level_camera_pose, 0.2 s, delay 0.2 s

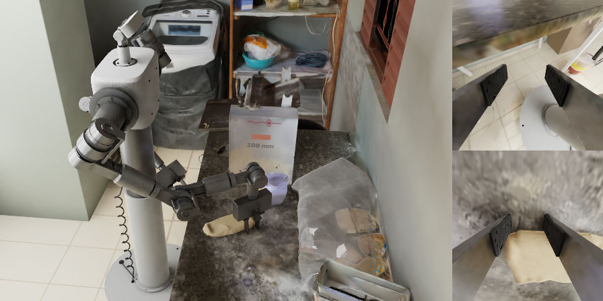R 111 1397 1451, 2 100 -1, -87 1 -50, 44. L -193 1445 1721, 65 58 -48, -60 1 -80, 55. Camera 1411, 0 56 83, 100 0 0
R528849613502600499413501450044 L452861680565558452440501420055

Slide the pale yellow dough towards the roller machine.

R525849625502600499428501430045 L452861680565558452440500420055
